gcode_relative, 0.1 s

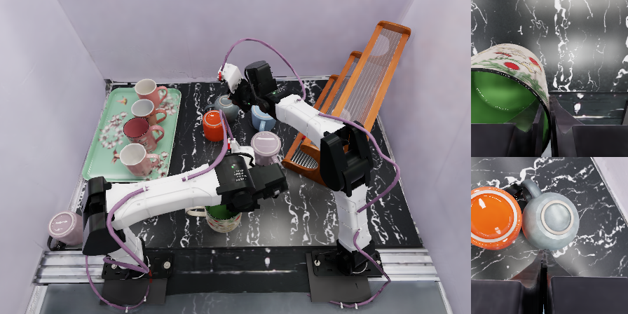R 508 23 154, 56 64 -53, 83 -49 28, 0. L 134 3 171, 46 -2 -89, 2 -100 3, 5. Camera -126 17 852, 51 0 -86, -1 -100 -1

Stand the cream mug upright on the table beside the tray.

T1 G91 G1 X-3.3 Y0.1 Z-1.1 A0.5 B1.4 C-0.5 S0.0
T2 G91 G1 X-1.0 Y-2.3 Z-9.1 A-1.2 B0.7 C0.0 S0.0
